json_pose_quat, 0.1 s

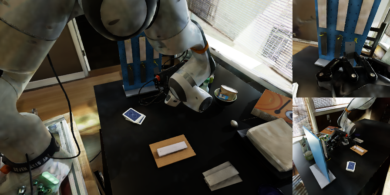R 578 199 158, 6 98 -18, 99 -3 16, 31. Camera 160 -400 626, 37 66 -65, 86 -51 -2
{"arm": {"position": [0.578, 0.199, 0.158], "rotation": [0.401, -0.514, -0.569, -0.501], "gripper": 0.031}}

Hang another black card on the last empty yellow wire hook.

{"arm": {"position": [0.596, 0.214, 0.151], "rotation": [0.420, -0.539, -0.501, -0.531], "gripper": 0.000}}
